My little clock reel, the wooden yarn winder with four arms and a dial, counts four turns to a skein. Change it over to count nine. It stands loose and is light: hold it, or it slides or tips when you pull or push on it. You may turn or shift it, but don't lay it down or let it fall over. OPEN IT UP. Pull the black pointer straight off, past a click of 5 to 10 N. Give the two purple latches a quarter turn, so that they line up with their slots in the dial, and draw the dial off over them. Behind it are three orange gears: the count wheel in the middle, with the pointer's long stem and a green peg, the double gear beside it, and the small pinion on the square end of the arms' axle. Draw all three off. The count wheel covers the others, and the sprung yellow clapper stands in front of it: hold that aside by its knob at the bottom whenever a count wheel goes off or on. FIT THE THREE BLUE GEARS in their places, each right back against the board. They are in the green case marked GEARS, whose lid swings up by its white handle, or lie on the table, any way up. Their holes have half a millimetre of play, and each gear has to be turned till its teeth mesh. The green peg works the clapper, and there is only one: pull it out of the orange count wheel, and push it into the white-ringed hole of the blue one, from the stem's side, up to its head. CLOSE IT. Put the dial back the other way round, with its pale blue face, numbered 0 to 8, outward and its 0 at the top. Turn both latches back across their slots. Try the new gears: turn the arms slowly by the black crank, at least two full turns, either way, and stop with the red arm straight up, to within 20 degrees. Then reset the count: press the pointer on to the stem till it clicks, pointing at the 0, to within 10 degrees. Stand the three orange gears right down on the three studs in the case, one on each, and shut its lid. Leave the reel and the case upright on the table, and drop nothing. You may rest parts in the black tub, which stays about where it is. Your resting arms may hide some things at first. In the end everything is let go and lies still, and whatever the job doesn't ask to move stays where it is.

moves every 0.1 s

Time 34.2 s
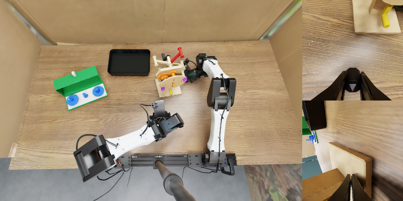C571 R534720358417555493554584507000 L512704302502578562598486514020

R517550485492497483500 L502497492481488486490
R517550485492497483500 L502499492481487487490
R517550485493497483500 L501501492481487489490
R517550485492497483500 L501504493481486490490
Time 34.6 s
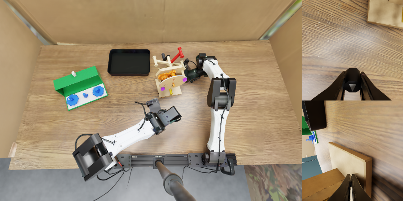C571 R534720358417555493554584507000 L509705299502590544593483532020

R517550484492497483500 L500507492480486492490
R517550485492497483500 L500508492480485493490
R517550485492497483500 L501508492481485494490
R517550485493497483500 L501509493482484494490
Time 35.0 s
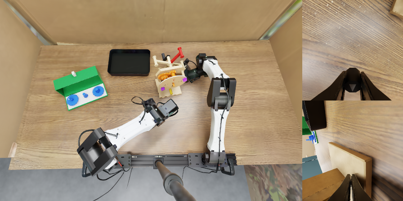C571 R534720358417555493554584507000 L506708297500597523586488550020

R517550485493497483500 L501510493482484495490
R517550484492497483500 L501512494483484496490
R517550484492497483500 L501513494484484497490
R517550485492497483500 L503516495488488497490
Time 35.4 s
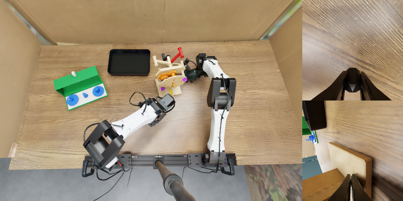C571 R534720358417555493554584507000 L504714295499600504576498565020

R517550484492497483500 L504516497492492497490
R517550485492497483500 L504515498495495498490
R517550485492497483500 L503510499498497499490
R517550485493497483500 L501510498
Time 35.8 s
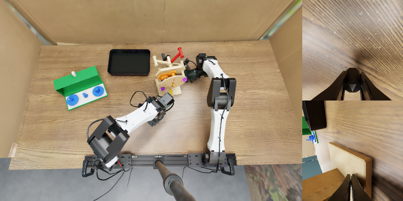C571 R534720358417555493554584507000 L505717295501600499572500570020

R517550485492497483500 L499511498
R517550484492497483500 L498514496
R517550485493497483500 L496514494
R517550485492497483500 L495514494498500502490
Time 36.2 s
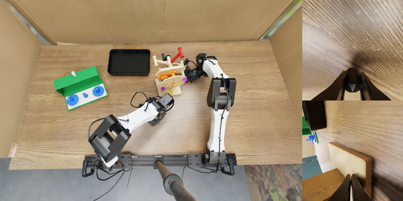C571 R534720358417555493554584507000 L506720296502600500571499570020

R517550484492497483500 L496513495
R517550485492497483500 L496513495
R517550484492497483500 L496510495
R517550485493497483500 L495507495
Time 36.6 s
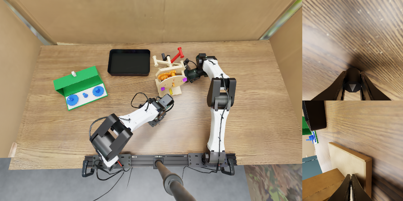C571 R534720358417555493554584507000 L506722295502600500571499570020

R517550485492497483500 L496506496
R517550484492497483500 L496506496
R517550485493497483500 L496506496
R517550485492497483500 L496506496
R517550484492497483500 L497504496
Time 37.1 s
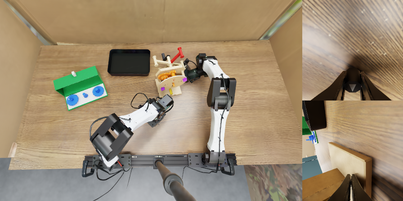C571 R534720358417555493554584507000 L505723295501600499571500570020

R517550485493497483500 L498502498
R517550484492497483500 L498502498
R517550484492497483500 L498502498
R517550485492497483500 L498502498
R514539488494498486500 L499501499500500501521
R510528492496498490500 L499501500500500500521
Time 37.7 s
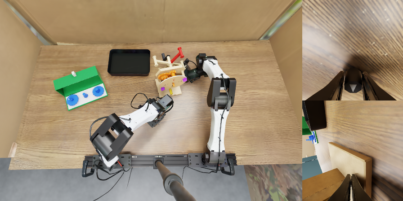C571 R534720358417555493554584507000 L505723295501600498571501570032

R507518496498499493500 L500500500500500500513
R504507499500500496500 L502498502
R504500499500499496500 L506489506503500498500
R504494499499499496500 L510481510504500496500
R509488499501499496500 L511471511506503495500
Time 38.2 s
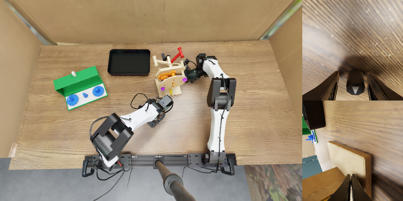C571 R535720357417556491555583505000 L505723294500600498571501570039

R514482501503499497500 L512461512508505495500
R513483488503499498500 L515458514513511494492
R511484477504499498500 L518458516517516493492
R509484478504499499500 L515466514515515495500
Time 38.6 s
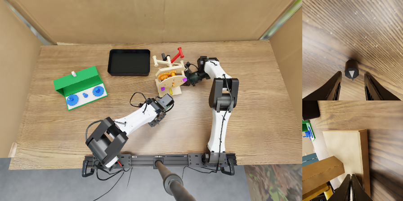C571 R537719351419557488557582501000 L506717295502600502575497566032

R504484482505499500500 L510471509515517498500
R501487483506499500500 L506473506515520501500
R501490489506500501500 L508472507518523501500
R502495496505500501500 L508474508520524501500
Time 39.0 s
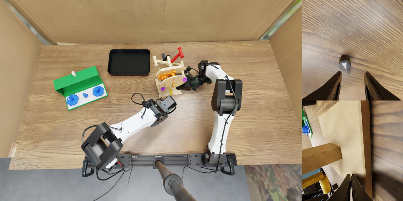C571 R537720344420558488559581502000 L508712296505599512585490552032

R502499502505500501500 L508475510521524501500
R502503502504500501500 L507476510521524502500
R503505501503499499500 L508475510521523503500
R505508500502499497500 L508476510522523504500
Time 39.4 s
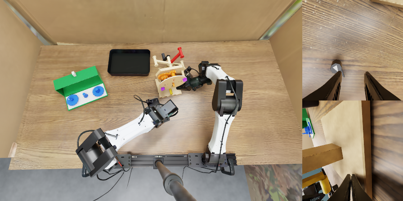C571 R537720344418556490556582503000 L511709298510595529595482526032

R508514498501498494500 L508475510523522505500
R511521496500498492500 L508475510523522506500
R516533492498497487500 L508474510523521506500
R520544489497496483500 L508474511524520507500
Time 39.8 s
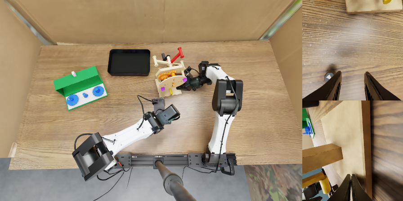C571 R537720344418556490556583503000 L514706300515589542598481505032

R520544489497496483500 L507474510524519508500
R520543489497496483500 L508474510525519509500
R520543489497496483500 L507474510525518510500
R520543489497496483500 L507473510525517510500
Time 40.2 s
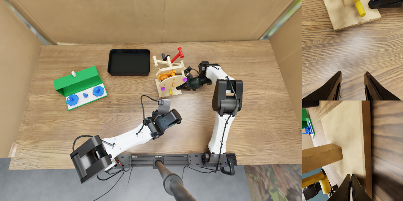C571 R537720344418556490556583503000 L518703303520578559598489481032

R520543489496496483500 L507473510526516511500
R520543489496496483500 L508473510526515512500
R520543489497496483500 L507473509526513513500
R520543489497496483500 L507473509526512514500
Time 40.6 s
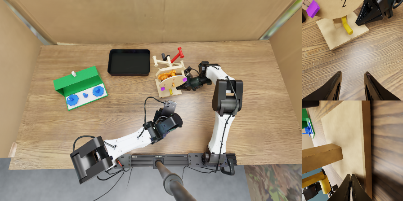C571 R537720344418556490556583503000 L522699306525564572594503465032

R520543489496496483500 L507475509526511515500
R520543489496496483500 L507477509526509517500
R520543489496496483500 L506481509525507519500
R520543489496496483500 L506485509525506520500
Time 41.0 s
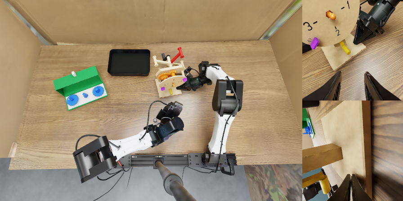C571 R537720344418556490556583503000 L527693309528546584589520459032

R520543489496496483500 L506485509525504521500
R520543489496496483500 L507485508524503523500
R520543489496496483500 L507485508523501524500
R520543489496496483500 L508485509523499524500
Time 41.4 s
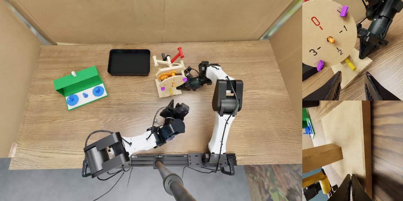C571 R537720344418556490556583503000 L531689313526528592583542464032

R520543489496496483500 L509485509523496524500
R520543489496496483500 L511485510522495525500
R520543489496496483500 L513482511520492526500
R520543489496496483500 L517476514520491525500
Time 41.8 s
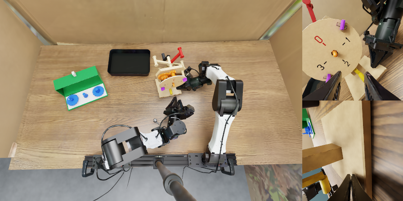C571 R537720344418556490556583503000 L534688317519511598574564479032

R520543489496496483500 L519472516518489523500
R520543489496496483500 L519474516516487524500
R520543489496496483500 L514480511510489519500
R520543489496496483500 L511483511507490517500
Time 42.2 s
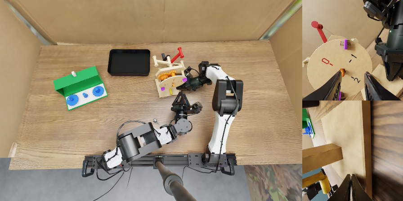C571 R537720344418556490556583503000 L539683322508498600561579497032

R520543489496496483500 L509482512506490513500
R520543489496496483500 L511481513506491510500
R520543489496496483500 L509484510504493508500
R520543489496496483500 L505485511503494506500
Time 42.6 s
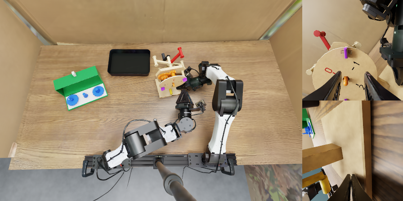C571 R537720344418556490556583503000 L542682325503494600552585504032

R520543489496496483500 L503485511502495502500
R520543489496496483500 L502485512502495501500
R520543489496496483500 L503486512502496500500
R520543489496496483500 L504487512502497500500
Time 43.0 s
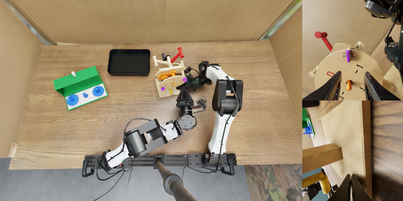C571 R537720344418556490556583503000 L541680327499493600549587507032

R520543489496496483500 L504488511502497500500
R520543489496496483500 L504488508
R520543489496496483500 L504489506
R520543489496496483500 L504489504
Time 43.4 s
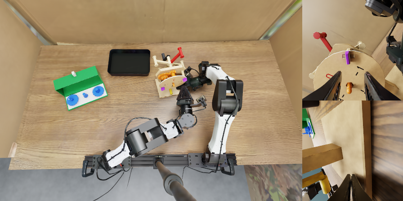C571 R537720344418556490556583503000 L541680329498492600547588508032

R520543489496496483500 L504488504502499497500
R520543489496496483500 L504488504502499497500
R520543489496496483500 L504487504502499497500
R520543489496496483500 L502490503
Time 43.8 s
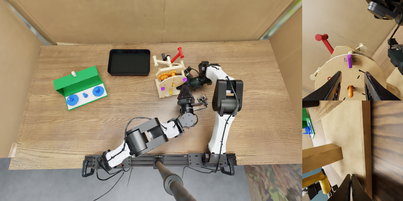C571 R537720344418556490556583503000 L542679330497492600548587509032

R520543489496496483500 L501494502
R520543489496496483500 L500497501
R520543489496496483500
R520543489496496483500
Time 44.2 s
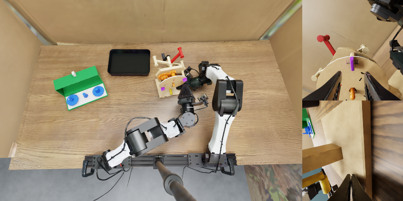C571 R537720344418556490556583503000 L542678330497491600549587510032

R520543489496496483500
R520543489496496483500 L499498506
R520543489496496483500 L499498511500501499500
R520543489496496483500 L499498511
R520543489496496483500 L502499510
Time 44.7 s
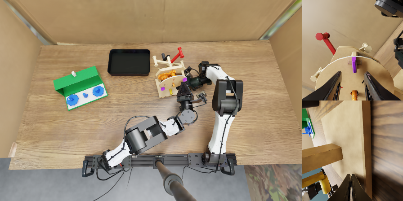C571 R537720344418556490556583503000 L540677333494491599548587511032

R520543489496496483500 L505498508501504499500
R520543489496496483500 L507497508501504499500
R520543489496496483500 L506499508500504499500
R520543489496496483500 L506501508500504500500
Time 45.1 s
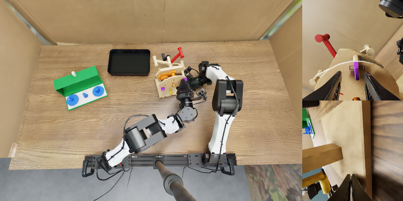C571 R537720344418556490556583503000 L540676336494491599549587511032

R520543489496496483500 L506501508500504499500
R520543489496496483500 L507500507500504499500
R520543489496496483500 L507501504500504499500
R520543489496496483500 L507502501500504499500
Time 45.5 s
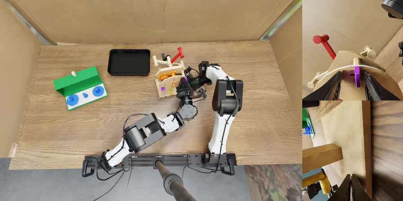C571 R537720344418556490556583503000 L540676338494491599549586511032

R520543489496496483500 L506502500500504500495
R520543489496496483500 L506502500500503500495
R520543489496496483500 L506502500500503500492
R520543489496496483500 L505502500500503500492
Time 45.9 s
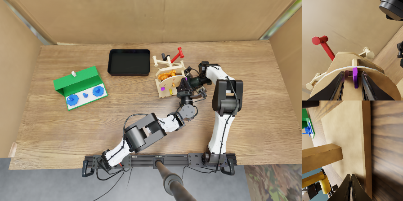C571 R537720344418556490556583503000 L541676338496491599549586510022

R520543489496496483500 L503502500500502500492
R520543489496496483500 L502501499500501500492
R520543489496496483500 L501501499500500500492
R520543489496496483500 L500501499500500500494
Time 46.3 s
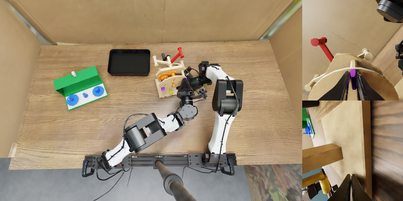C571 R537720344418556490556583503000 L542677338497491600550586509010

R520543489496496483500 L500500500500500500495
R520543489496496483500 L500499499500500500495
R520543489496496483500 L499499499500500500495
R520543489496496483500 L499499499500500500495
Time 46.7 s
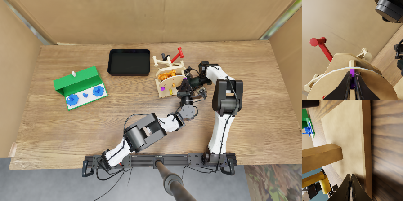C571 R537720344418556490556583503000 L542677338497491600550586509006

R520543489496496483500 L499499499500500500495
R520543489496496483500 L499499499500500500506
R520543489496496483500
R520543489496496483500
R520543489496496483500
R520543489496496483500
R520543489496496483500
R520543489496496483500
R520543489496496483500
R520543489496496483500 L499499500501499492500
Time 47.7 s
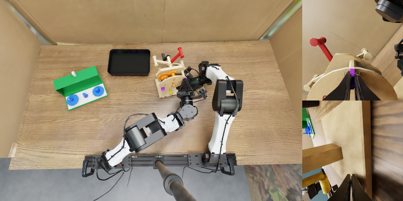C571 R537720344418556490556583503000 L542677338497491600550586509006

R520543489496496483500 L499499500502498484500
R520543489496496483500 L499499500503497478500
R520543489496496483500 L498499501503496474500
R520543489496496483500 L499499501503495472500
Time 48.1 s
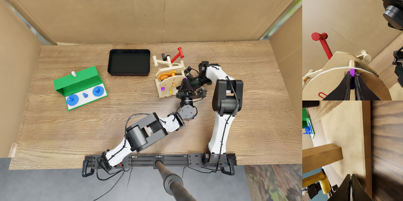C571 R537720344418556490556583503000 L542677338497489599562578511006

R520543489496496483500 L498499501502495470500
R520543489496496483500 L498499501502495470500
R520543489496496483500 L498499501502495469500
R520543489496496483500 L498499501502495469500
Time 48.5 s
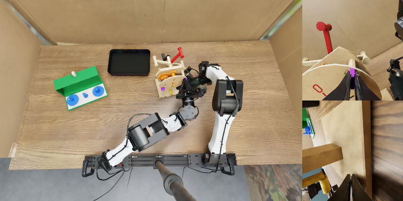C571 R537720344418556490556583503000 L542677338491489599581557513007

R520543489496496483500 L498499501502495468500
R520543489496496483500 L498499501502495468500
R520543489496496483500 L498499502502495468500
R520543489496496483500 L498499502503495468500
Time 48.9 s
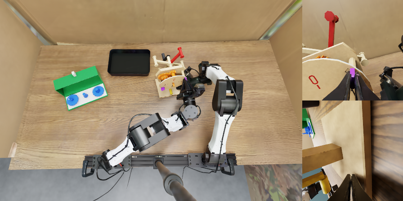C571 R537720344418556490556583503000 L542677338486491599593532516007

R520543489496496483500 L499499501503496468500
R520543489496496483500 L499499501502496468500
R520543489496496483500 L499499502502497468500
R520543489496496483500 L498499501503497468500
